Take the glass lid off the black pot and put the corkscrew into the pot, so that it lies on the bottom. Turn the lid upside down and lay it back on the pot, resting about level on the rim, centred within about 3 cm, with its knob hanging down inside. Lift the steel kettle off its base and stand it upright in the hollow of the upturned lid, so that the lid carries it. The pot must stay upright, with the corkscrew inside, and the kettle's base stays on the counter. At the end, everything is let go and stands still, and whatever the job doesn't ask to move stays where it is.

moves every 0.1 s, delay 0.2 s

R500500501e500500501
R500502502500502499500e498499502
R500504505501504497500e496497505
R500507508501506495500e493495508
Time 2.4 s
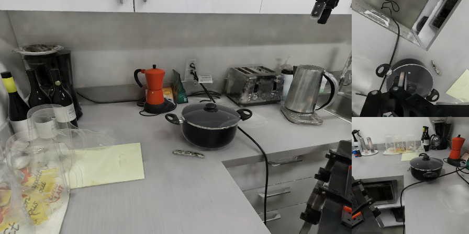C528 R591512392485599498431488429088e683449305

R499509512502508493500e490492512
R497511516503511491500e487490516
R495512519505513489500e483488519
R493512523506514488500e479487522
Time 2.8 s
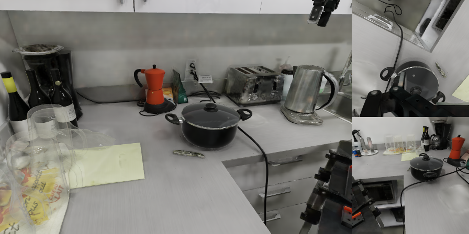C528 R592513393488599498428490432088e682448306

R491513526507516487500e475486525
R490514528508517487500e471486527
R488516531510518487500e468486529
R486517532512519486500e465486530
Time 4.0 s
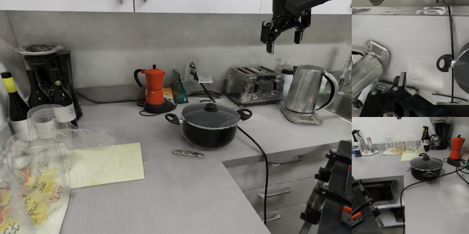C528 R585532414530592525408535482088e658439328

R462526529524513497500e447506528
R459527527525511499500e446509526
R457528525525509501500e447512524
R455529522524507503500e448514522
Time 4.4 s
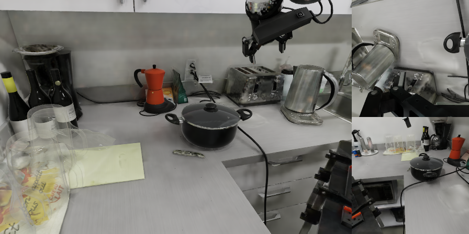C528 R576540422540582541409542504088e644440336

R454530519523505505500e449516520
R454531516523504506500e450518517
R454532513522502507500e452520515
R455533511520501509500e454521513
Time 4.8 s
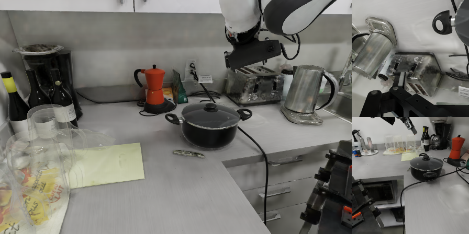C528 R567549426542572555410538519088e632443341

R456533509518500510500e456522511
R457533507517499510500e459523510
R459531505515498510500e462523508
R461531503514498511500e465523506
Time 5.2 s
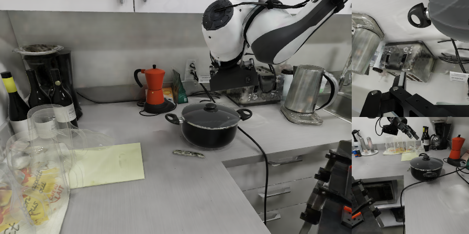C528 R554560428537561570407525527088e618449345

R463529500512497511500e468522505
R466527499510497510500e472520504
R469524498508497509500e475519503
R473521498507497508500e479516502
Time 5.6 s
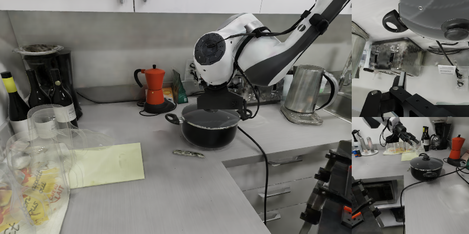C528 R544570427530555578405512528088e608454347

R476517499506497507500e483514502
R481513499504498506500e487511502
R485508500503498505500e491508502
R488503502502498504500e495504501
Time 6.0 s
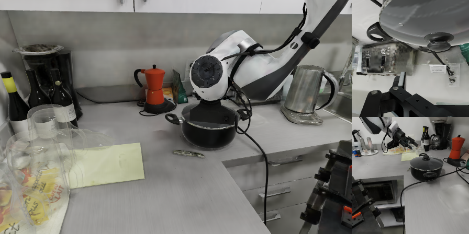C528 R538577426525551582404504527088e603459347

R491500502501498503500
R492499502
R493498502
R494498502
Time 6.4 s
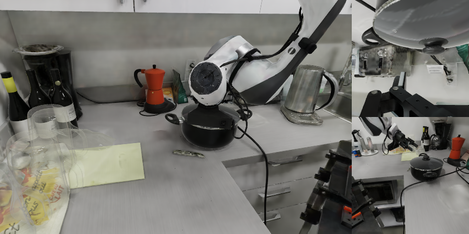C528 R537579425523550583403502526088e601460347

R495499502
R497499502
hold
hold
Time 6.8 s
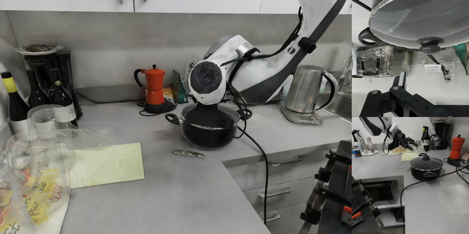C528 R535578426522550584403500525088e601460347

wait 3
R504510512
R506519523
R506518522
R507522526
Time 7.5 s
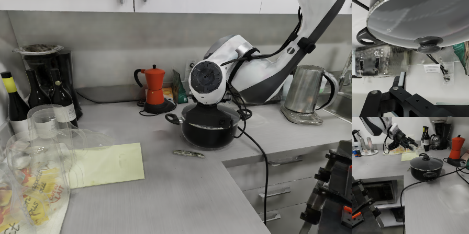C528 R535579427521550584403500524088e601461348

R505522525
R503519522
R503518521
R502515518
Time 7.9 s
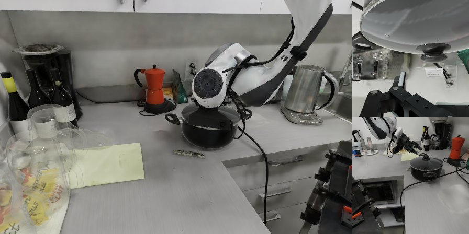C528 R538585435521550584403500525088e598464351

R501513516
R501510513
R500508510
R500506509
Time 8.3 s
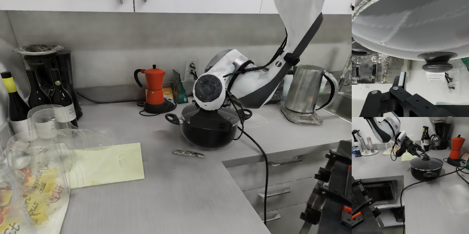C528 R539589440521550584403500525088e597467354

R500506508
R501505508
R501506509
R501505508
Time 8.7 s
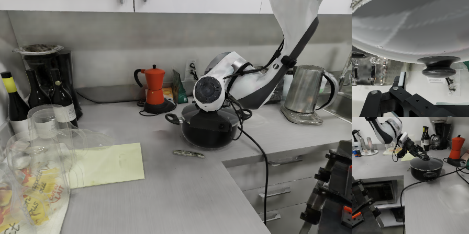C528 R540591443521550584403500525088e596469356

R500504505500501500460
R499502503500501500460
R499501501500500500460
R499500501500500500460
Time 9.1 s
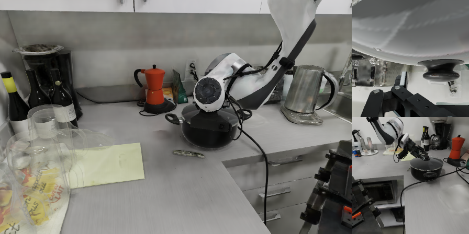C528 R540593445522550584403500525079e595470356

R500500500500500500460
R500500500500500500460
R501500500500501500460
R501500500500501500460
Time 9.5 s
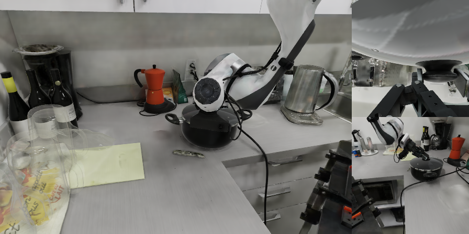C528 R540593445521550584403500525047e595470357

R501500500500501500460
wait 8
R501491500
R501481500
R500460497500499498490
R500440494500498497490
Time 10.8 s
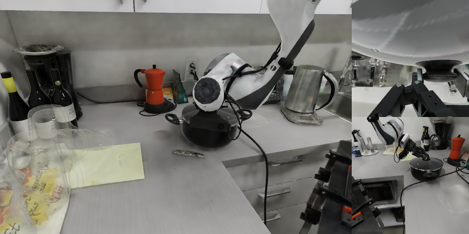C528 R540593445522550584403500525047e595470357

R499432482499492490490
R500431470498488485490
R503440458498485480490
R506449452498483477490
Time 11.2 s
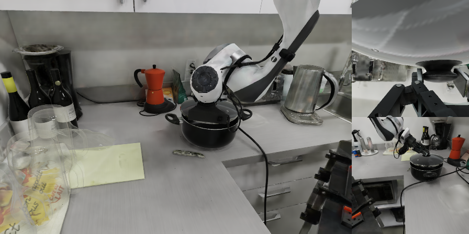C528 R537584445522551583403503523047e598466355

R506456450498483476490
R506460452498482476490
R506463454499482475490
R506464457499482475490
